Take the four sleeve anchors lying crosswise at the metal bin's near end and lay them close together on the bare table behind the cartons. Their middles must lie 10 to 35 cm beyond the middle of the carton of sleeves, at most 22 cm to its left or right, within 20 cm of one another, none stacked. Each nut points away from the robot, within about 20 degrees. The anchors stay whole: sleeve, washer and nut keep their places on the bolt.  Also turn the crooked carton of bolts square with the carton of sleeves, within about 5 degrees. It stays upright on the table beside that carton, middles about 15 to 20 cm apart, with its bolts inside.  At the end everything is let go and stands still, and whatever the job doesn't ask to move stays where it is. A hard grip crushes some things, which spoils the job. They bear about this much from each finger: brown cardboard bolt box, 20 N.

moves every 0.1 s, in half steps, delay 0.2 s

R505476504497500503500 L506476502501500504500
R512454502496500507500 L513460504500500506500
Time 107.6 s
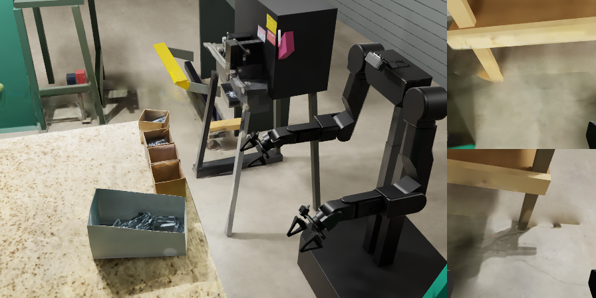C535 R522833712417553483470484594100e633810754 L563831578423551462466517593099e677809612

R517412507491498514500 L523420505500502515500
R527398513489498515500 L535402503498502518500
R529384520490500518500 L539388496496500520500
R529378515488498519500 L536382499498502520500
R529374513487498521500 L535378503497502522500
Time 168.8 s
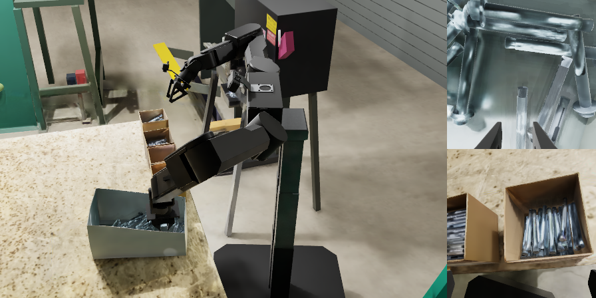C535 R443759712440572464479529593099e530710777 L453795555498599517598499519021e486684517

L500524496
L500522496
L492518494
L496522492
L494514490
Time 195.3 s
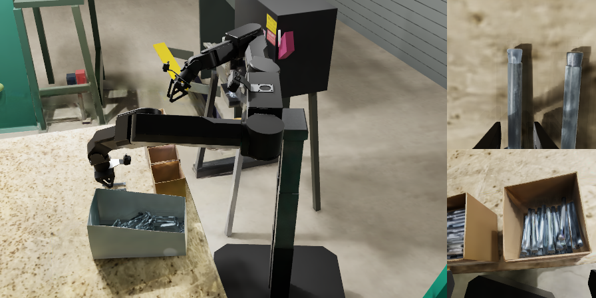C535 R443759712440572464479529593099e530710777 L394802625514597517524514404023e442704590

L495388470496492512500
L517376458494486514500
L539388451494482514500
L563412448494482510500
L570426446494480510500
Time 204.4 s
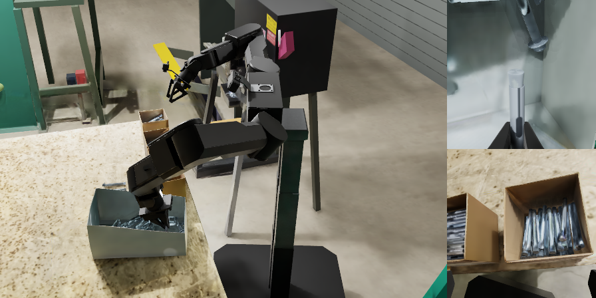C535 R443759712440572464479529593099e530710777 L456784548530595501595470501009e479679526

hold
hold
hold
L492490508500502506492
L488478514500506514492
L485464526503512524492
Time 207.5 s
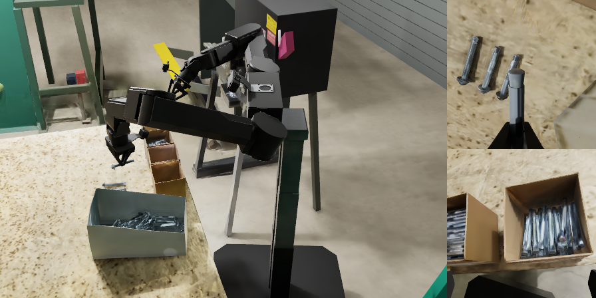C535 R443759712440572464479529593099e530710777 L410767610496600506555507416009e455677566

L473534547502520498492
L475544541500514498492
L467550537502514500492
L467560539502514500492
L475570535502514500492
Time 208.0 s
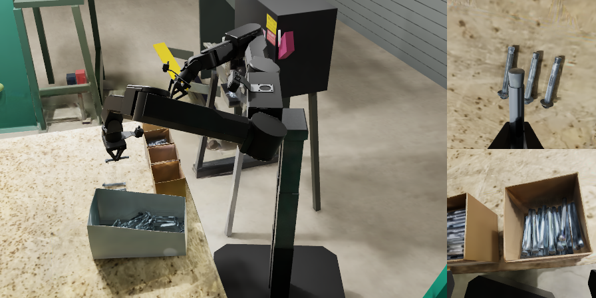C535 R443759712440572464479529593099e530710777 L401772623496599510538511408009e450683578

L477574529502512500492
L477576527502512500492
L484576518500508498492
L490570510500504498492
L494560502500504500492
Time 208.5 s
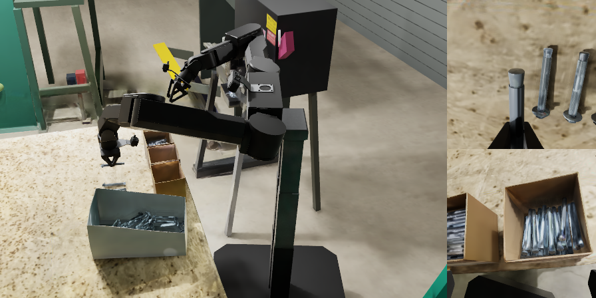C535 R443759712440572464479529593099e530710777 L395787632497599513527514405009e445694588

L496550500
L498540500
L500536502
L502534498
L504534496
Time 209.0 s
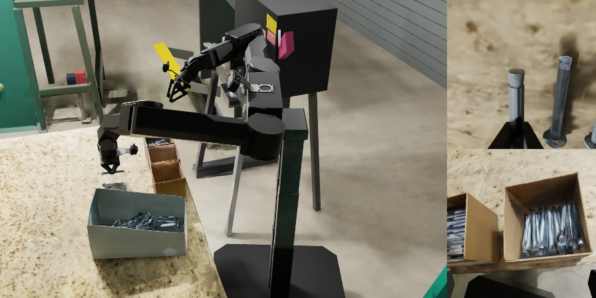C535 R443759712440572464479529593099e530710777 L394796634497599514526514404009e443701591

L504532496
L504532496
L504530496
L504528496
L504524498
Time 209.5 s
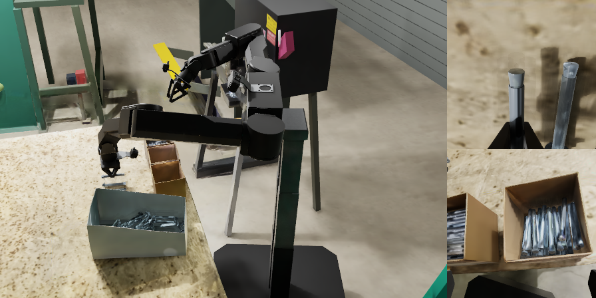C535 R443759712440572464479529593099e530710777 L394800633497599514526514404009e443704592

L504518498
L504516498
L504516496
L504516496
L504516496
L506512498
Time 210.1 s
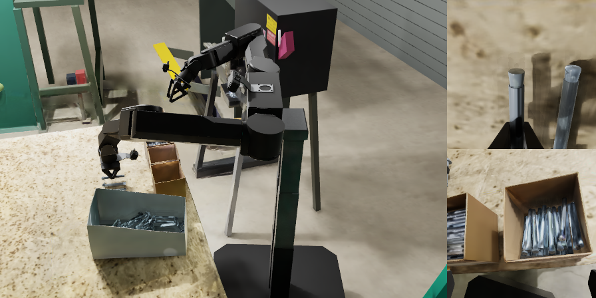C535 R443759712440572464479529593099e530710777 L394801633497599514525514404009e442705592

L502506498
hold
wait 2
L502502500500502500516
L502502500500502500516
L502502498500500498513
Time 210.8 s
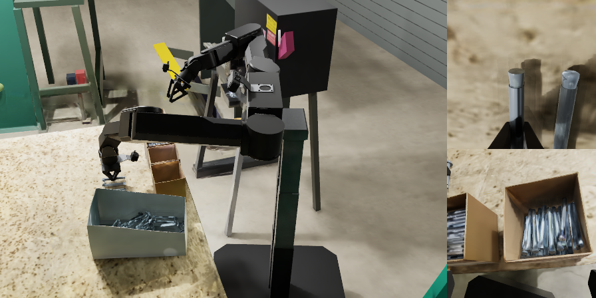C535 R443759712440572464479529593099e530710777 L394802633497599513525514404010e442706592

hold
hold
hold
hold
L500476496
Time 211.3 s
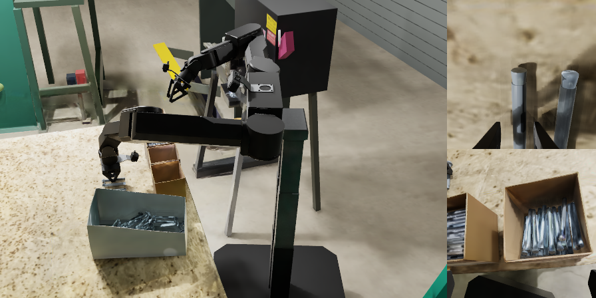C535 R443759712440572464479529593099e530710777 L394803633497599513525514404023e443704591

L502450492
L508410490
L512376486
L520366481
L534378487
L538408493
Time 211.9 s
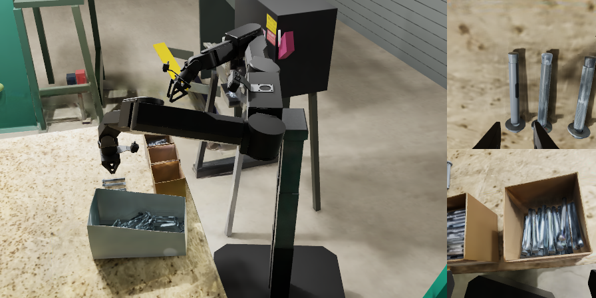C535 R443759712440572464479529593099e530710777 L396784630496599511525512404023e445694588

L530428497
L520460499
L512478500
L508488500
L506488500
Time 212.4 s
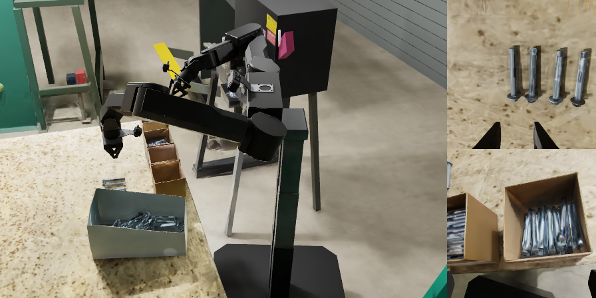C535 R443759712440572464479529593099e530710777 L401772628497599511524512404023e450682583

L504488500
L504488500
L502488500
L502490502
L502496502
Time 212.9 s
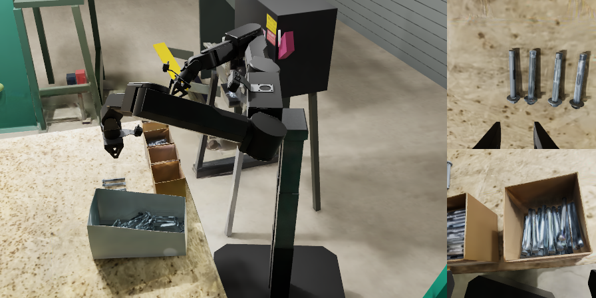C535 R443759712440572464479529593099e530710777 L401771628497599512524513404023e450681582

hold
hold
hold
hold
hold
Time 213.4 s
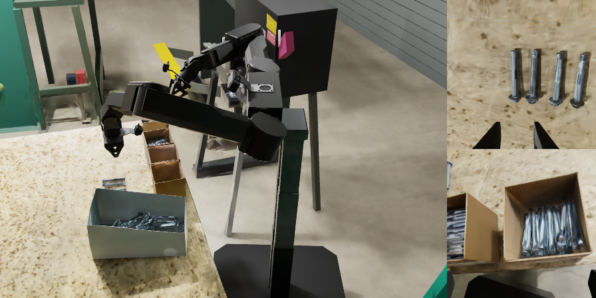C535 R443759712440572464479529593099e530710777 L401770628497599513524513404023e450681582

hold
hold
hold
hold
hold
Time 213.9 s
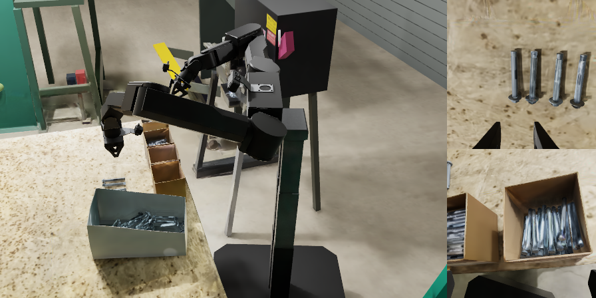C535 R443759712440572464479529593099e530710777 L402770628497599513524513404023e450681582

hold
hold
hold
hold
hold
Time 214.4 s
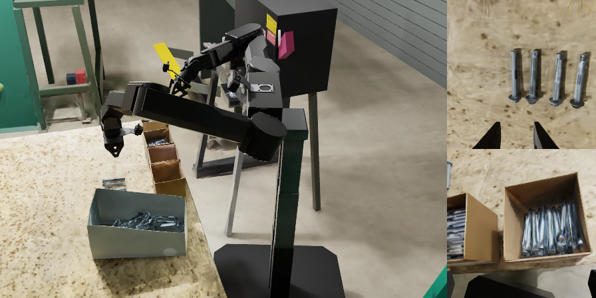C535 R443759712440572464479529593099e530710777 L402770628497599513524513404023e450681582

done
